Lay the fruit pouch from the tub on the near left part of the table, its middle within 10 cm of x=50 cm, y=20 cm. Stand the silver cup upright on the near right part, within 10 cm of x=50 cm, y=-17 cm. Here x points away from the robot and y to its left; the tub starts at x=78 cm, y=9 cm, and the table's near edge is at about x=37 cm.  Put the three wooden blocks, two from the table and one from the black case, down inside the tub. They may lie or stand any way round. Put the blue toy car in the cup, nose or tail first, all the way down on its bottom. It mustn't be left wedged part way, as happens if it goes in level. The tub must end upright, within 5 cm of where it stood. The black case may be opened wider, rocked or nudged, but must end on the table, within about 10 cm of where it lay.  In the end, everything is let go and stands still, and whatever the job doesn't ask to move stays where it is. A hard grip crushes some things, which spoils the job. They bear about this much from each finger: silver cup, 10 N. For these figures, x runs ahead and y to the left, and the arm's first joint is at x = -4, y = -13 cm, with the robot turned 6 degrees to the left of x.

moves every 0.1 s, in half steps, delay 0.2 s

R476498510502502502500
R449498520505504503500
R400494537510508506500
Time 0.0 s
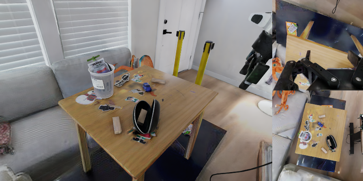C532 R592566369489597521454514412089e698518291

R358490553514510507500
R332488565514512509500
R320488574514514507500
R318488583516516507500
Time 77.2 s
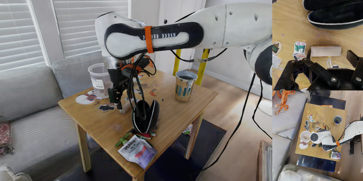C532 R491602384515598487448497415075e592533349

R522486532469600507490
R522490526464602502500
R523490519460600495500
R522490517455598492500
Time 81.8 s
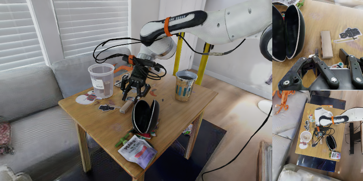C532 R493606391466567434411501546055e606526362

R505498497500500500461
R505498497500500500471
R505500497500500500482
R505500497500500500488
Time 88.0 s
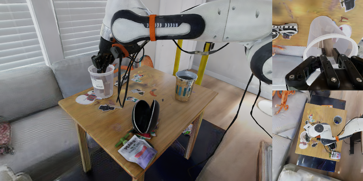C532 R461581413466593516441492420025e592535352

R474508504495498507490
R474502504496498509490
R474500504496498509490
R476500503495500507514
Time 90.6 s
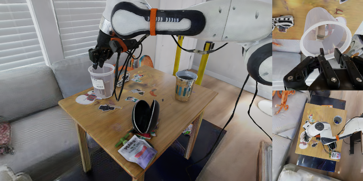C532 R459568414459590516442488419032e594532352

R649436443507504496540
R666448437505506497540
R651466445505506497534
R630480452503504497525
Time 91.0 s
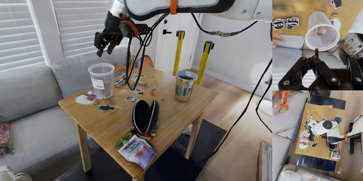C532 R472554407458589518443490419064e606517345

R591498469504504499515
R558508485504504501506
R532514497504504501500
R519514502504504501500
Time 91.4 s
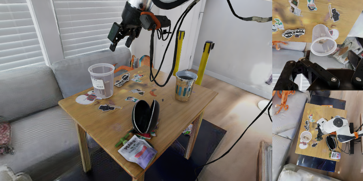C532 R486549401460590518443491419089e619507339

R513508505505504503500
R510504506505504503500
R511500504504504501500
R510500500
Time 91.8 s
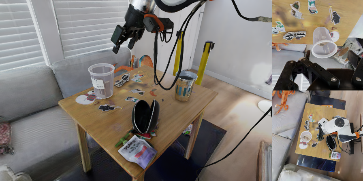C532 R487551401460590519442491419089e622505338

R506498499
hold
hold
R496502501
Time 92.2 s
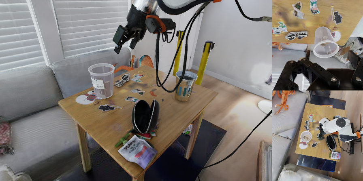C532 R489551401460589521441492419089e623504337

R496502501
R496502501
R496500501
R497500503
R497500503
R497500503
R496500501
R496500501
R496500501
R496500501
R496500501
R496500501
R496500501
R496500501
R496498501
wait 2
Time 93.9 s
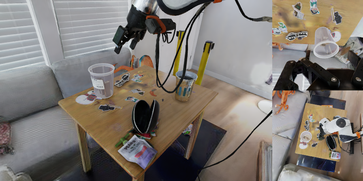C532 R488551401460589521441492420089e623504337

hold
hold
hold
hold
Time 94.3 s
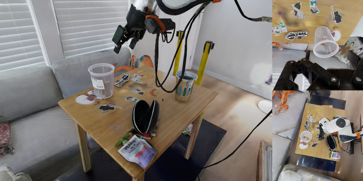C532 R488551401460589521441492420089e623505337

hold
hold
hold
hold
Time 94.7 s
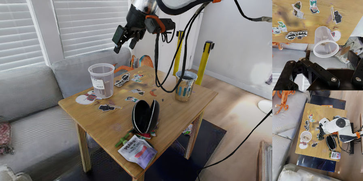C532 R488551401460589521441492420089e623505337

hold
hold
hold
hold
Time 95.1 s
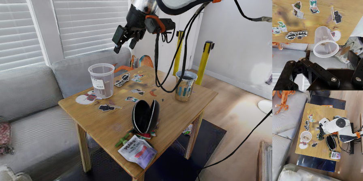C532 R488551401460589521441492420089e623505337

hold
hold
hold
hold
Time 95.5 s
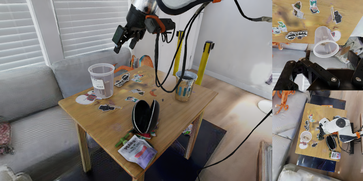C532 R488551401460589521441492420089e623505337

done
